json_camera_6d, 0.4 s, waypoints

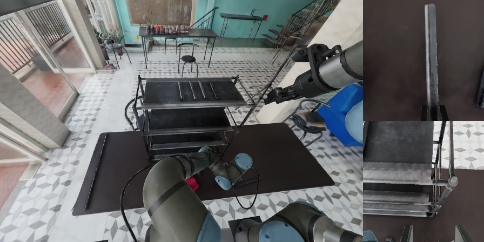R 344 -76 481, -12 20 97, 99 -8 14, 45. L 340 355 868, 16 54 83, 54 66 -53, 11. Camera 952, 6 -65 -76
{"right": {"position": [0.344, -0.076, 0.481], "rotation": [-0.103, -0.976, 0.192, 0.987, -0.077, 0.142], "gripper": 0.045}, "left": {"position": [0.340, 0.355, 0.868], "rotation": [0.828, -0.529, 0.185, 0.538, 0.658, -0.527], "gripper": 0.011}}

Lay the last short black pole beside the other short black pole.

{"right": {"position": [0.344, -0.076, 0.481], "rotation": [-0.102, -0.976, 0.191, 0.987, -0.076, 0.141], "gripper": 0.046}, "left": {"position": [0.448, 0.361, 0.904], "rotation": [0.937, -0.347, 0.042, 0.300, 0.736, -0.606], "gripper": 0.000}}
